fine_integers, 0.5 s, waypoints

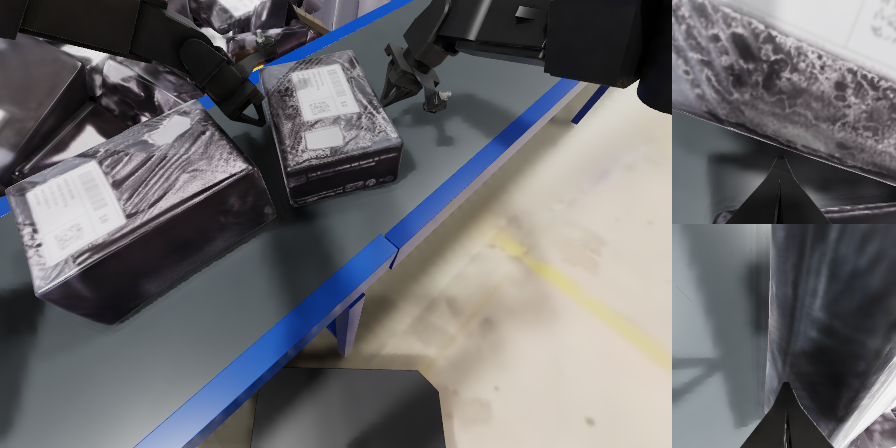R 721 -52 81, -1 50 -87, -33 82 47, 0. L 665 184 80, 18 -36 -92, -80 -60 8, 0. Base. Camera 217 26 469, 50 2 -87, 2 -100 -1
72134,-5249,8074,-5017,29221,7852,0,66475,18434,8005,25640,-12521,4706,0,0,0,0

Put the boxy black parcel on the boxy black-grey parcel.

70878,-2344,8530,-5906,29099,8225,0,66628,16281,8895,25178,-12650,5027,0,0,0,9
